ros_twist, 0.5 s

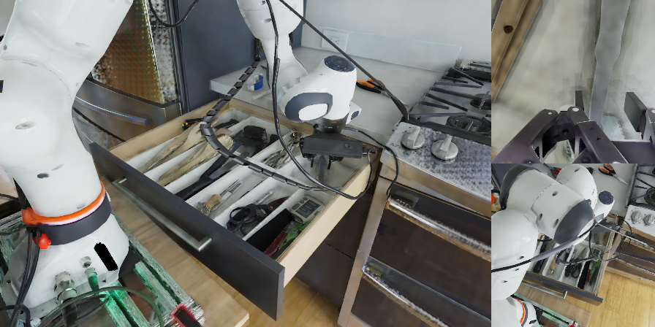R 629 -116 -131, 21 15 -97, -56 83 1, 46. Camera -63 -514 412, 56 59 -57, 72 -70 -2

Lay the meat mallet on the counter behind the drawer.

twist: {linear: {x: 0.000, y: 0.000, z: 0.000}, angular: {x: 0.00, y: 0.00, z: 0.00}}
gripper: {position: 0.046}
